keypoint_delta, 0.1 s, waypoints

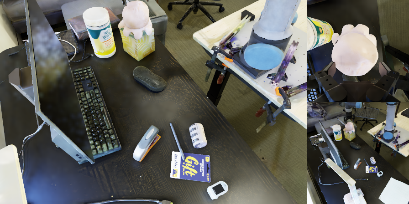R -75 454 802, 1 100 -1, 95 -1 30, 85. Camera 718, -1 82 57, 100 2 0

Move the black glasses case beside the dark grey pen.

R501493499495499499503501504
